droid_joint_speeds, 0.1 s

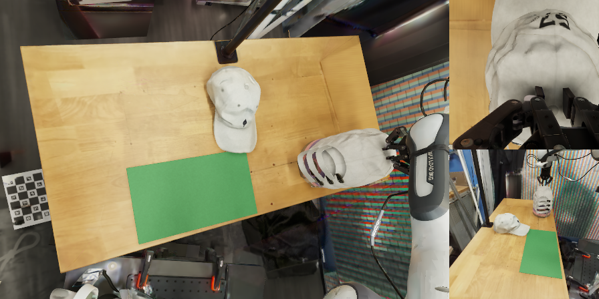R joints -25 34 -14 -74 4 114 -153, 607 -443 253, 5 -13 -99, -90 -43 1, 20. Camera 383 292 886, 19 -35 -92, 15 -91 38

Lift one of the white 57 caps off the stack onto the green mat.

[-0.01, -0.01, 0.02, -0.02, -0.02, 0.01, 0.00, 0.99]
